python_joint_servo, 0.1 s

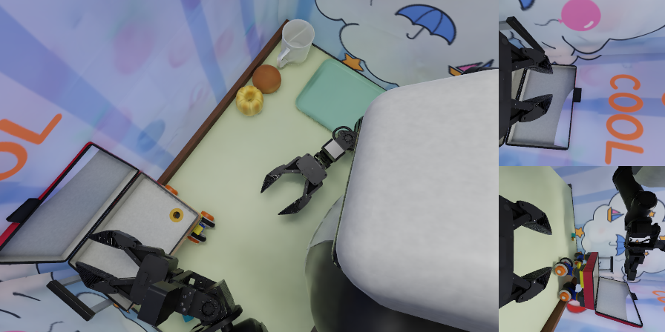R joints 35 -24 14 -105 -2 -24 50, 189 2 99, 28 95 -17, 96 -28 0, 69. L joints 34 27 -3 -151 24 19 44, 416 292 327, 96 28 -6, 28 -96 1, 44. Camera 200 85 871, 12 -17 -98, -82 -58 0
right.servo_j([0.610, -0.412, 0.246, -1.838, -0.035, -0.412, 0.872])
right.gripper.move(0.069)
left.servo_j([0.593, 0.476, -0.048, -2.635, 0.414, 0.340, 0.766])
left.gripper.move(0.044)

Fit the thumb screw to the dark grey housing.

right.gripper.move(0.070)
left.servo_j([0.641, 0.484, -0.026, -2.656, 0.420, 0.332, 0.758])
